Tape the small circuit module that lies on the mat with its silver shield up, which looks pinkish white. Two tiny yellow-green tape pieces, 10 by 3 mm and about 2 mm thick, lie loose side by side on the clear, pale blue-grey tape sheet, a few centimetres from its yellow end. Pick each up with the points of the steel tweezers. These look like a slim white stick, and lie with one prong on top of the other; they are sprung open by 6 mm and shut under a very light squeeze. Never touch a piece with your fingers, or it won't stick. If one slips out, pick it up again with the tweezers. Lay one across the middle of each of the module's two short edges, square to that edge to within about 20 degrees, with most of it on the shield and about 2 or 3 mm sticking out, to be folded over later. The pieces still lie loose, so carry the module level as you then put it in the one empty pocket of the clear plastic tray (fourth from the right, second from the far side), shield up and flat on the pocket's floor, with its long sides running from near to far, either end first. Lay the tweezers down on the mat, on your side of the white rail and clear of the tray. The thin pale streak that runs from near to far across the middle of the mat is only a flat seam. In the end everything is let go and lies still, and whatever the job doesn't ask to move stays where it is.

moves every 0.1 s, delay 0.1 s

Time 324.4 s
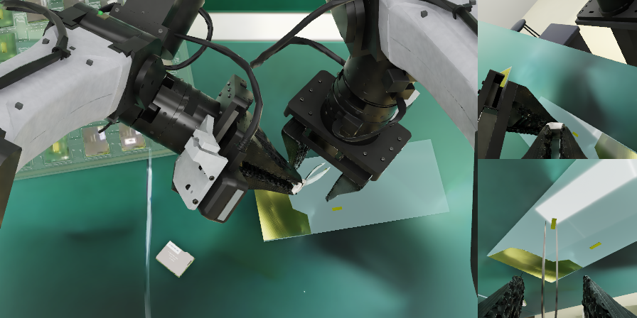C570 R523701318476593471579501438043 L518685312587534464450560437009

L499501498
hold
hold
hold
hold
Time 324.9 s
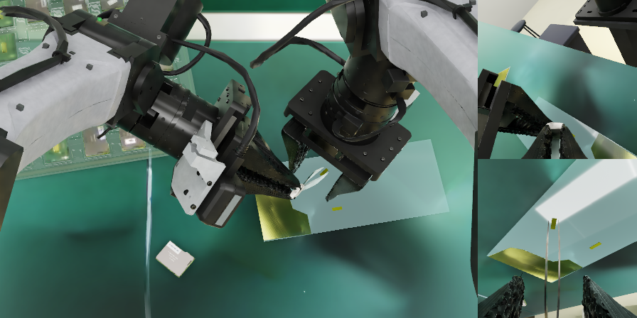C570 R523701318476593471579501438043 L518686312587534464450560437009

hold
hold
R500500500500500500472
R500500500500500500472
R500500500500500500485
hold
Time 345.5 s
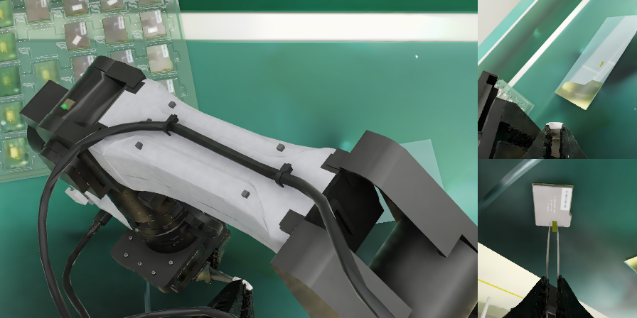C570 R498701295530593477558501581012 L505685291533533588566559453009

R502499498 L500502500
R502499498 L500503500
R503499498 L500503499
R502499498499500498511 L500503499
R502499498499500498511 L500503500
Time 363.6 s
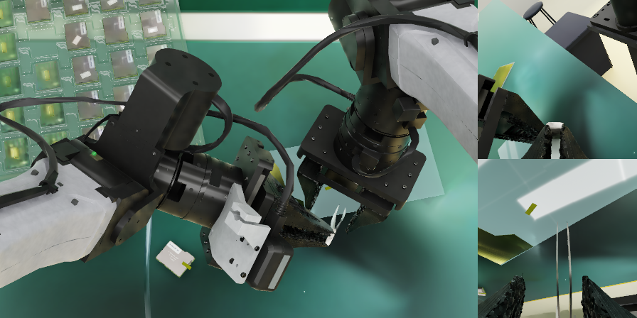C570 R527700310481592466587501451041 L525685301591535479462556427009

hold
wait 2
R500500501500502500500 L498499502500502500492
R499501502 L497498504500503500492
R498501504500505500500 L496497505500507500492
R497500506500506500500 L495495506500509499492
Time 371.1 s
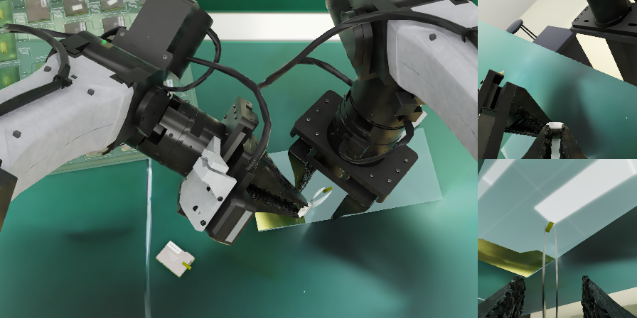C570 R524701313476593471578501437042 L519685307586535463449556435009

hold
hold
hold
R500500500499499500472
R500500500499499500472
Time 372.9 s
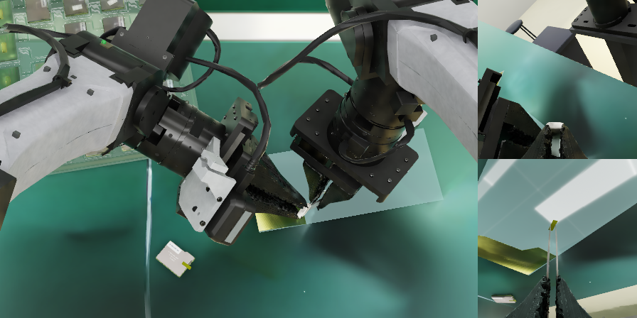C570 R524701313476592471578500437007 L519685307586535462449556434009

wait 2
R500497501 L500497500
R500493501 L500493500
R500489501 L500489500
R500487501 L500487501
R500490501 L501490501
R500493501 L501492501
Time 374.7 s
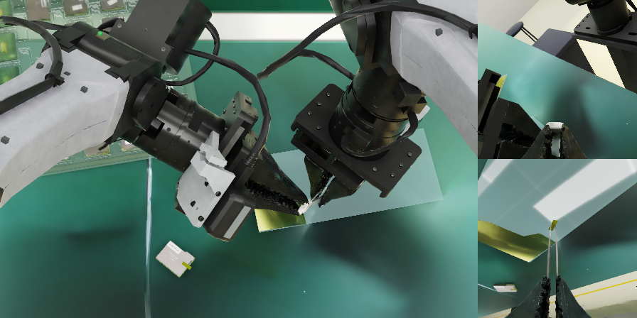C570 R524697313476592470578500437007 L519681307586534462449556434009

R500501502
R500501502
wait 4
R500501501501499500500 L500501501500499500492
R499500500 L500500500500498500492
R497500499501496500500 L498500498500496500492
R495500498501494500500 L496500495499494500492
R492499495500491500500 L494500493499491500492
R491499495500489499500 L493499492499490499492
R490498494499488499500 L493498493499489499492
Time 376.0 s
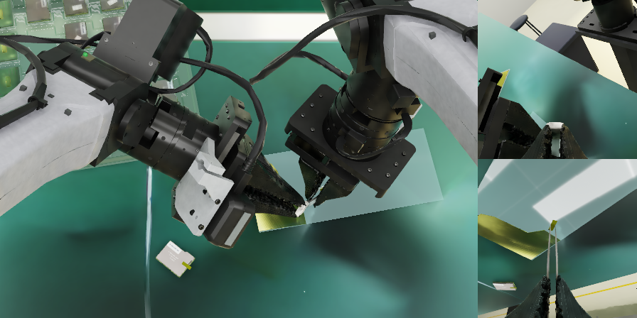C570 R521696312477593470583502444007 L517681305589536471455556430009

R491498495499487499500 L493498493498488499492
R490499494499486499500 L493499493498487499492
R489500493498484499500 L492500492497485499492
R487501492498482499500 L491501492496483499492
R486501492497481499500 L490501492496482500492
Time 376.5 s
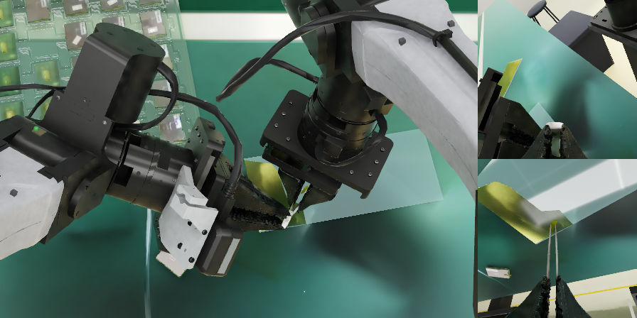C570 R516694310483593469591503459007 L514678302593535488469558425009

R484503491497478498500 L489502491495479500492
R484503490496476498500 L489502491495477500492
R484503489496474498500 L489502490495475500492
R484503489496473497500 L490502491494475500492
R486504490497474497500 L491503493494475500492
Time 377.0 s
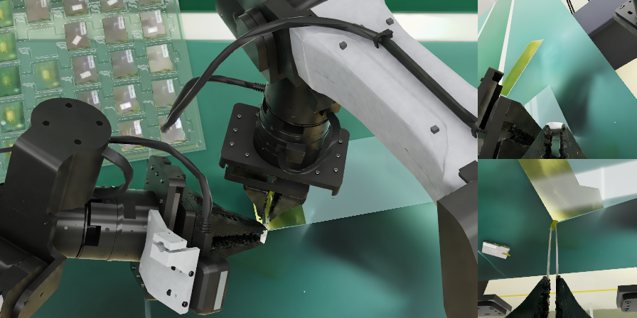C570 R510692307491593465599503483007 L509677299593535512489558419009

R487505492497475497500 L492505495495476499492
R489506494497477498500 L493506496495478499492
R489507495497478498500 L493507498495478499492
R490507496497479498500 L494507499495479499492
R490508496497480498500 L493508500496480499492
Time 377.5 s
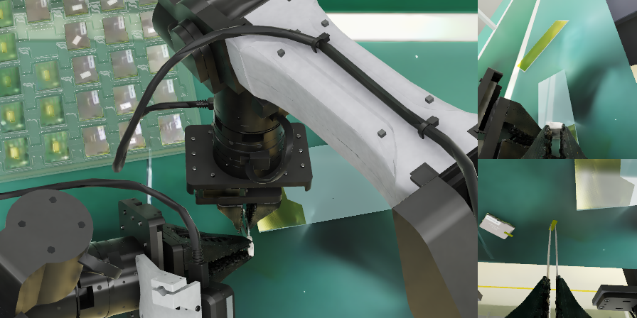C570 R505691304503593464599501512007 L506676296586534537513557419009

R489508497498480498500 L493509501496481499492
R489509497498481499500 L493510501496481500492
R490509498498481499500 L493509501496481499492
R490509497497482499500 L493509502496481499492
R490509498497482498500 L492510502496481499492
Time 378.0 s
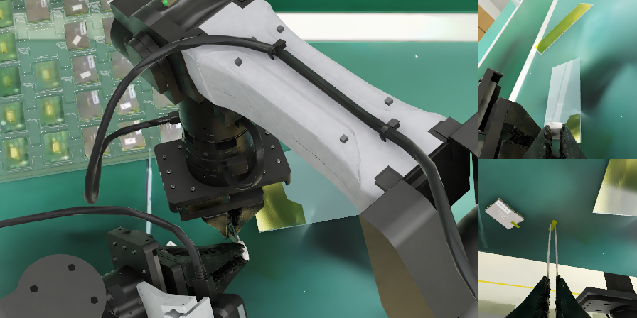C570 R502691303510593465595501531007 L505676295578535552527557422009

R490509499498482498500 L492510503497481499492
R490509499498482498500 L492510503497481498492
R491510499498482498500 L493510503498482498492
R491510499498481498500 L493511504497481498492
R491511499498480498500 L494509505498480497492
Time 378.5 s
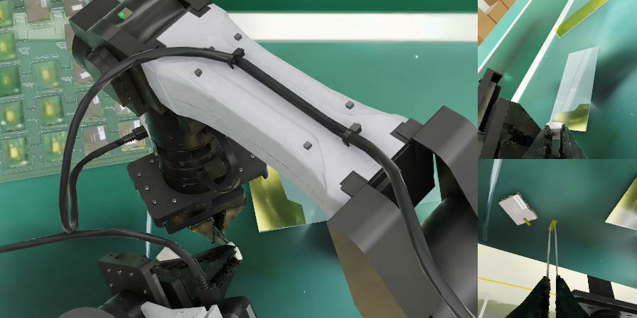C570 R498692302517593468587501549007 L503676296566535567542557429009

R492511500498479498500 L494509506498478497492
R492510500498478498500 L494507506498477497492
R491509500498476498500 L493506507498476496492
R491508500498475497500 L493505507499475496492
R494507499498481497500 L494504506499481495492
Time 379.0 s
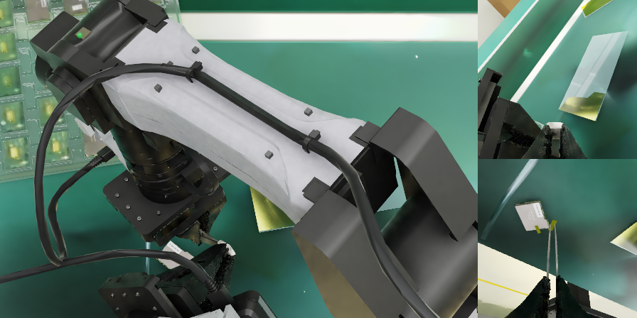C570 R495694302524594474572501569007 L501678297546535581558558442009

R495507498498482496500 L494503505499482495492
R495507497497482496500 L494505504498482495492
R495507497497482496500 L494505504498483496492
R496508497497483496500 L494505504499483495492
R496507496497484496500 L494505503499484495492
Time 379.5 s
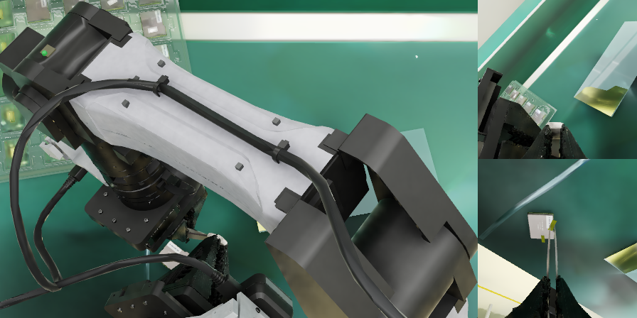C570 R492695303528594480557501582007 L499679299530535589568558455009

R497507497497486495500 L495504503499486495492
R499507497497489495500 L495504502500489495492
R501506496497492495500 L497504501500493495492
R503506496497495495500 L499503500500495495492
R503506497497496495500 L500503500500496496492
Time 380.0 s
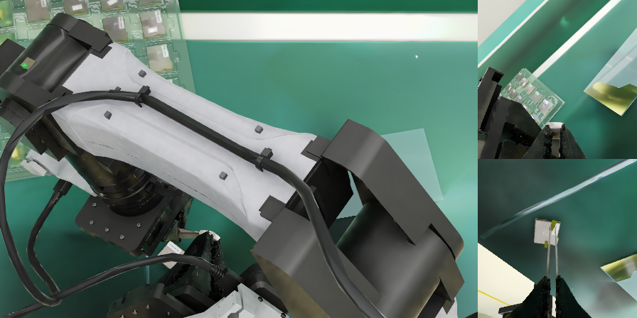C570 R490695303529594483548501588007 L498679300520535592574556462009

R503506497497497495500 L500503499500497497492
R503506497497497495500 L500504499500498497492
R504504496497498495500 L501502499
R503502497498498497500
R502501498
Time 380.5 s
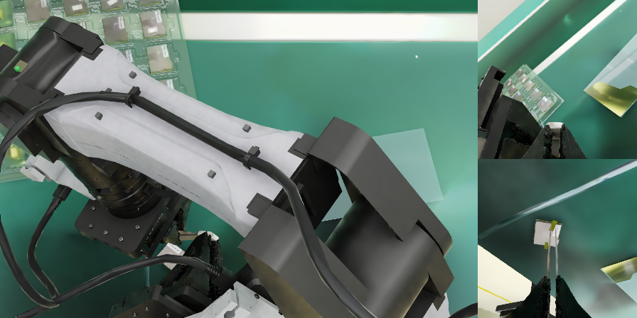C570 R491696302533593482547501588007 L498680300519535592576554464009

R502501498
R501501498
R501501498
hold
hold
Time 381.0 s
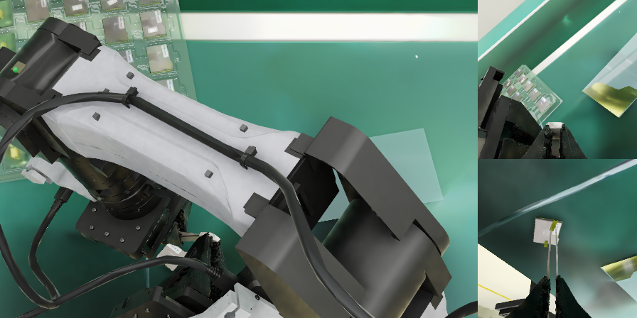C570 R491696302534592482546501589007 L498680299519534592577553464009

hold
hold
R501501499 L500501499
R501502498 L500502499
R502503497 L502503497
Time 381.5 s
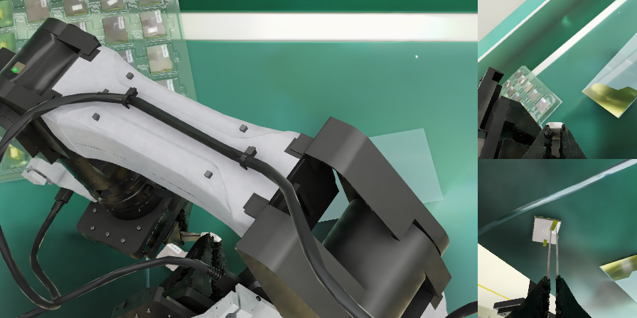C570 R491696302534592482545501589007 L498680299520534592576554464009

R503505496 L503504496
R504506495 L504505495
R503506496 L503505496
R502505498 L502504498499498498492
R501503499502502502500 L501502499499498498492
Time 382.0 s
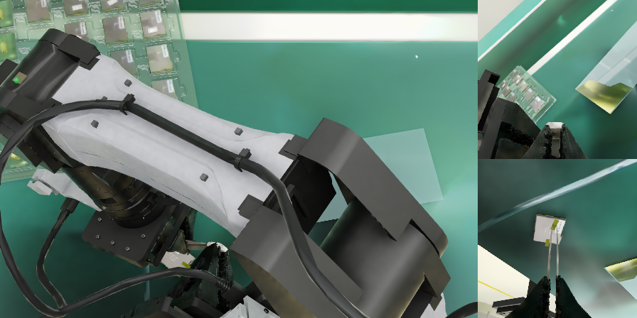C570 R493698300536591481545501590007 L500683298521534592575555462009

R500501500502502503500 L500500501500498498492
R500500501502502503500
R499499501502502503500 L499498501
R499498501502502503500 L499497502
R499498502502502503500 L499497502
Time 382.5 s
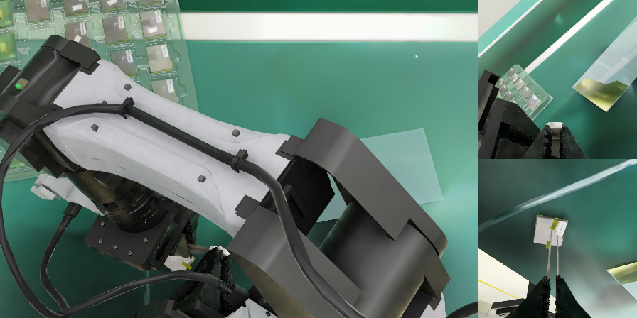C570 R493700300537591480544501590007 L500684297521535591575554462009

R498498502502502503500 L499497502
R498497502502502503500 L498496502
R498497502502502503500 L498496502
R498497502502502502500 L499496502
R498497502 L499497502
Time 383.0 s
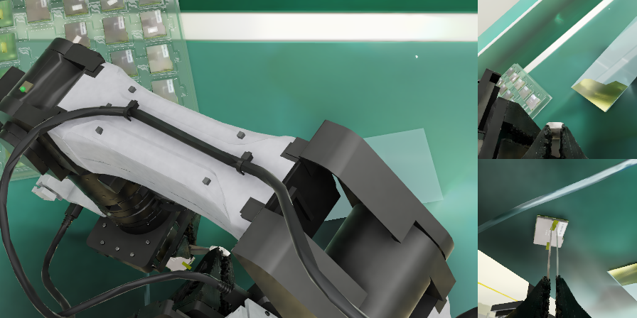C570 R493699300535592482545501589007 L500683297521535592576554463009

R499498501 L500497501
L500498501
L500498501
L500498501
hold
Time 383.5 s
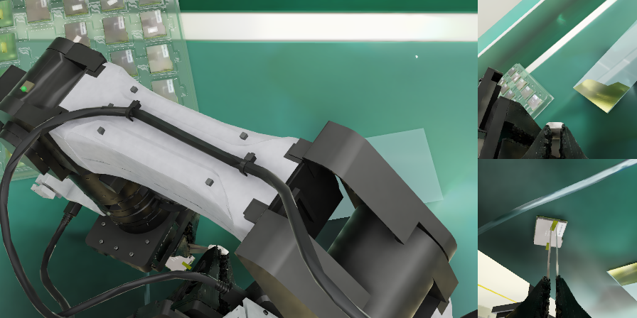C570 R493699300534592482545501589007 L500683297520534592576553463009

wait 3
R500500500 L501499500
hold
R500501500 L501501499
R501502499 L501502499
R501503499 L502503499
R502504499 L502503499
R502504498 L502504499
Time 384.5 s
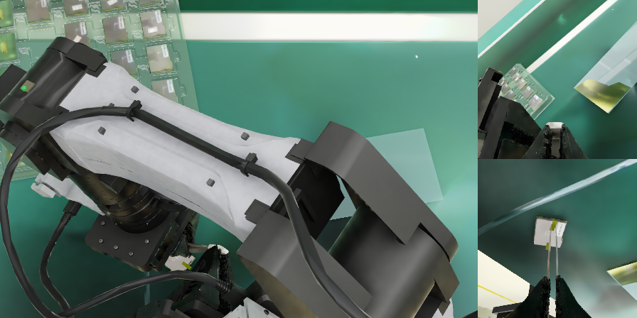C570 R493699300534592482546500589007 L500683298519534592576554464009

R503505497 L503504498
R504505497 L503505497
R505506497 L504505497
R505505496 L504505497
R505505496 L504504497
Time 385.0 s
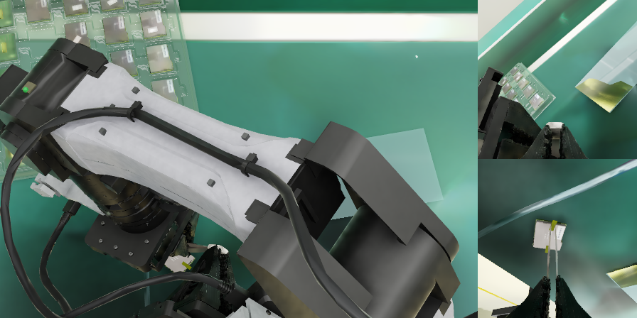C570 R493700300533593483546500589007 L500684298518534592576555465009

R504504496 L503504497
R505504496 L503503497
R504504496 L503503497
R505504497 L503503497
R503503498 L502502498
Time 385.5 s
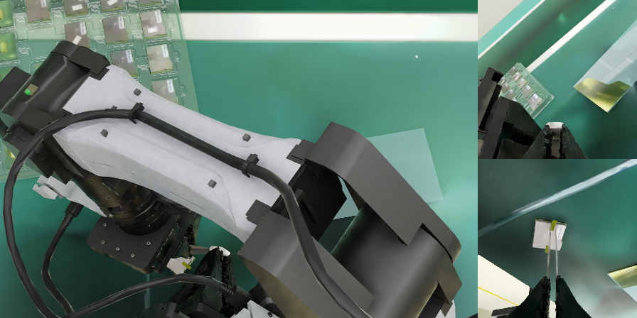C570 R493700300534592482546500589007 L501684297519534592576554464009

R502502499 L501502499
R501502498
R501502499
R501502499
R501502499
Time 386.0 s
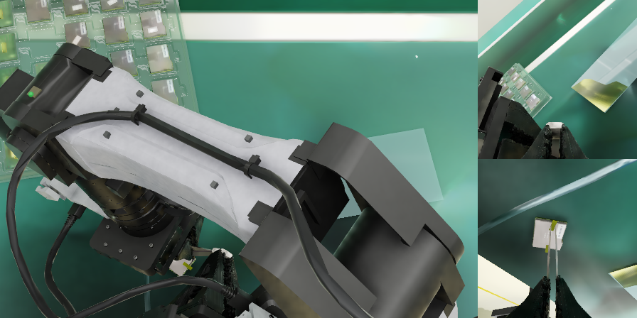C570 R494700300534592482546500589007 L501684297520534592576554464009

R500502499
hold
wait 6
R500502500500499500506
R500501500500499500506
hold
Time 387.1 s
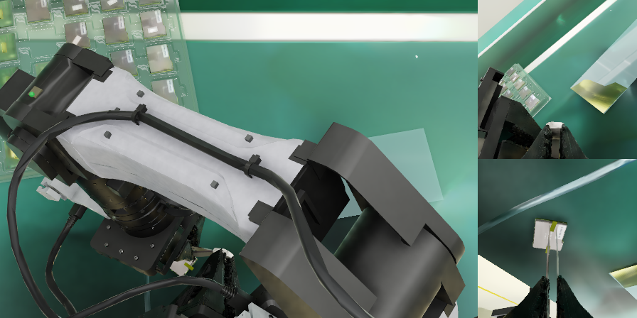C570 R494701299533593482546501589012 L502684297521533592578552464009

L497502500
L497502500
L497502500
R502499500500499499512 L497502500
R502499500500499499512 L497502500
R502499500500500498506 L497502500
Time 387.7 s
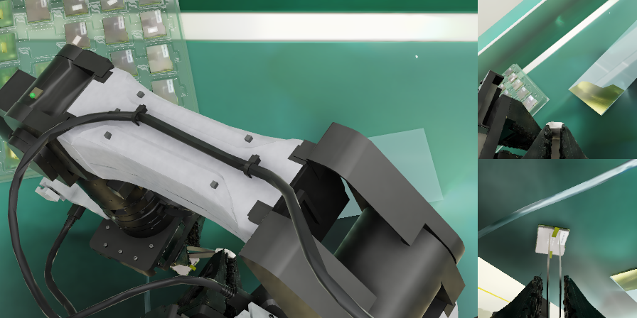C570 R493701300533593482546501589024 L502684297521533592578552464009

R502499500 L497502500
R502499500 L497502500
R502499500 L497502500
L497502500
R502499500 L498502500
L498502500
L498502500
L498501500
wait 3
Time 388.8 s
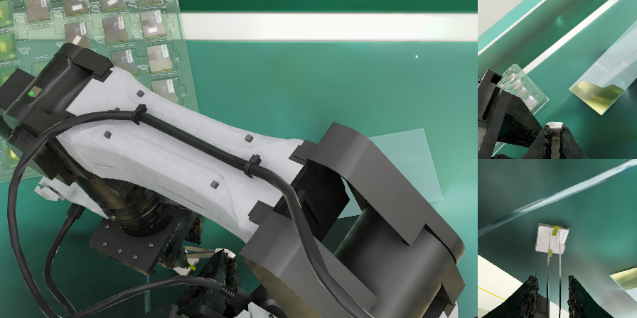C570 R493700300533593482546501589024 L501684297520533592578552464009

hold
hold
hold
hold
hold
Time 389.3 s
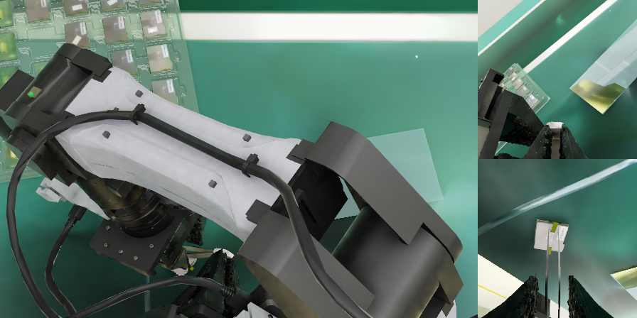C570 R494701299534592481546501589024 L501684297520534592577553464009

hold
R501497502500500500518 L500495501501499498492
R503495504499500499518 L500490502503498495492
R504492504499500500510 L501485502504497494492
R505491504 L502480503505497493492
R506493502 L502481503505497493492
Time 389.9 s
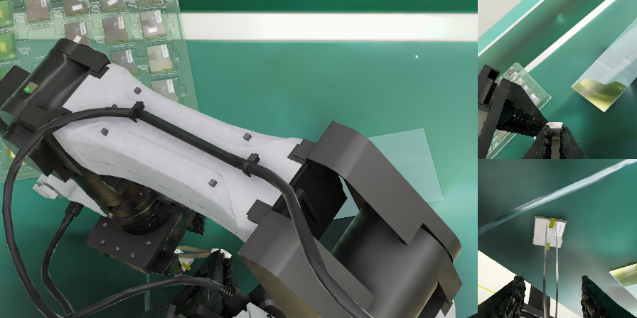C570 R493699300534592481546501589041 L500684297520534592576554464009

R505494503 L503481503505497492492
R504496503 L503482503505497493492
R503496504 L503482503505497493492
R503497504 L503482503505497493492
R503497504 L503482503505497493492
R503497504 L504483503505497493492
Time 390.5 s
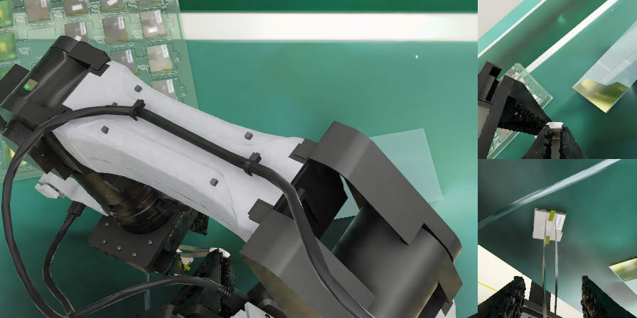C570 R494698300535592480547501588041 L500683297519533593577553465009

R502497502 L504486502504498494492
R501497501 L505490501502499495492
R500498500 L504493500501500497492
R500498500 L503496500
R500498500 L503497500
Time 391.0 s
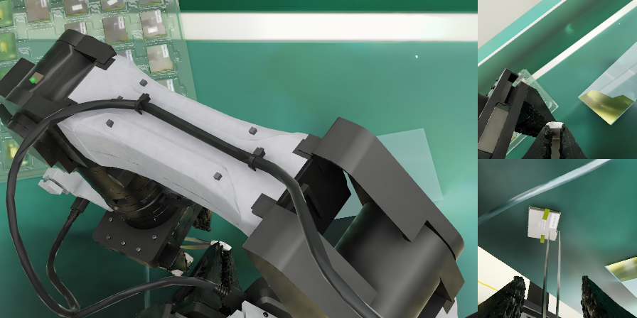C570 R495698300535592480546502589041 L501680298519528594580551469009

R500498500 L503499500
R500498500 L502499500
R500498500
R500498500
R500498500
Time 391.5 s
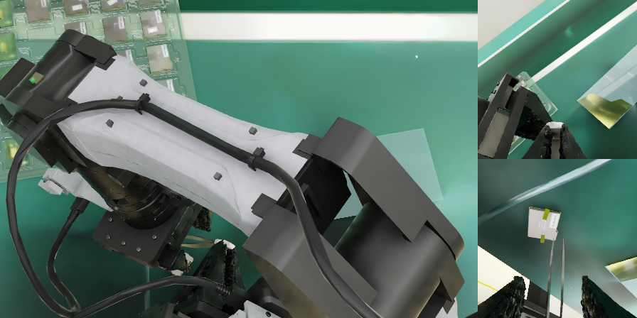C570 R495698300534592480546502589041 L501679298519528594581550469009

hold
hold
hold
hold
hold
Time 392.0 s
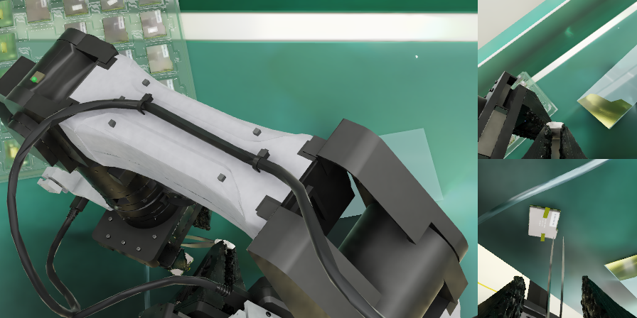C570 R495698300534592481546502589041 L501679298519528594581550469009

hold
R498496501501501499500
R495492503501502500500
R489481509502505501500
R483472514503508501500
R490471522504513501500
R502477527502517500500
R515492518498516495500
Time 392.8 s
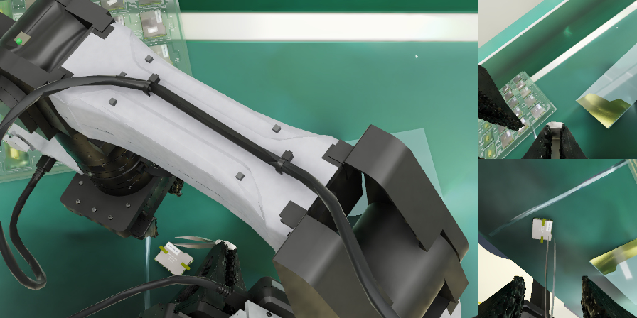C570 R487685309522597489552498585041 L502679298520528594580550468009

R525500518496517494500 L502498500500500499492
R531506516496517494500 L504495500
R529507516497516495500 L504494500500499498492
R534509517499519497500 L501494503496499500492
R537511516501521500500 L496494506492500502492
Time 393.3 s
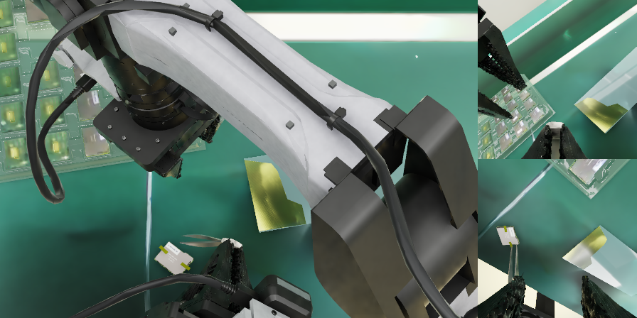C570 R496684319519597486568497573041 L503677298520528594581549468009

R539514510504522502500 L489497510486500506492
R533513512509522506500 L482501513482500510492
R529515512513522509500 L478509513478501515492
R526518514515522509500 L476516510476503518492
R527521515515523510500 L476520508475504519492
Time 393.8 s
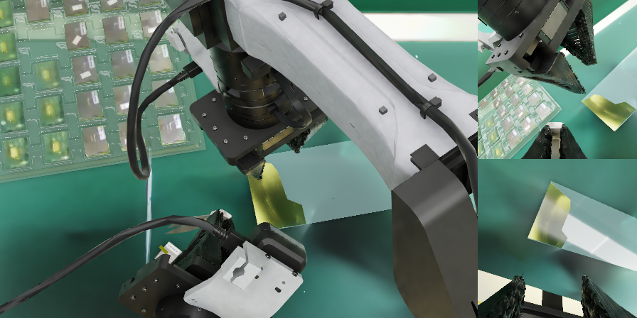C570 R518689318515597483586495550041 L497673304516550585579546458009

R526521517515523510500 L477521505475505519492
R515517518513518509500 L483519501481505515492
R514516518513517509500 L483519500480506514492
R517518518514518509500 L482520501479506515492
R517516514512517509500 L480518505476505516492
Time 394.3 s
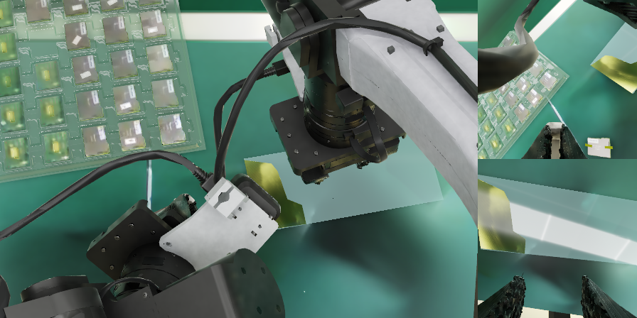C570 R531695318509599491596494529041 L490677308509571570571544446009

R512512517511515508500 L480519504475505516492
R498507519510509508500 L479525501473506518492
R492506517508505507500 L477528499473507518492
R490505515506503507500 L477528497472507517492
R490504513505503506500 L477527497472507516492
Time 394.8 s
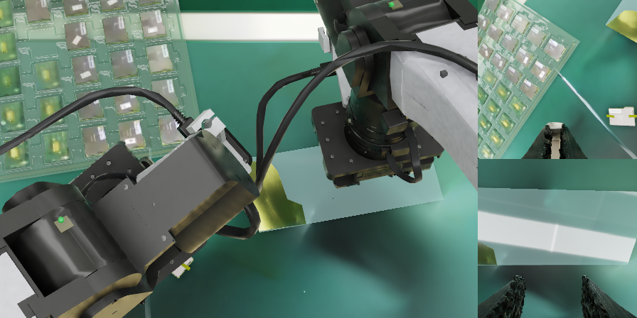C570 R535696319506600495598495521041 L481681312497589546564538433009

R491504512505503506500 L476527495472506516492
R491504512505503506500 L475528494472506516492
R492504511504503505500 L474528492471506516492
R494502509503502504500 L472528491471506516492
R496502506 L471527489471505516492
